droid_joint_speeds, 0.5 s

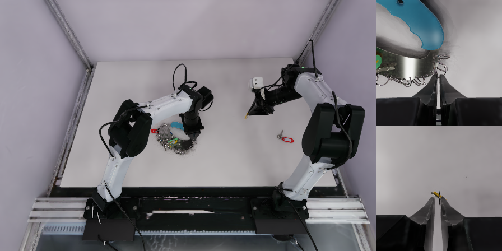R joints -6 106 83 -67 -52 -90, 351 -231 142, 7 79 -61, 100 -9 0, 3. L joints -44 129 102 -63 -2 -56, 286 3 41, 2 1 -100, 21 -98 0, 0. Camera -115 -1 853, 49 3 -87, 0 -100 -3

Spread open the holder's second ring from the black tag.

[0.00, 0.00, 0.00, 0.00, 0.00, 0.00, 1.00, -0.05, 0.06, 0.09, -0.03, 0.01, 0.60, 1.00]
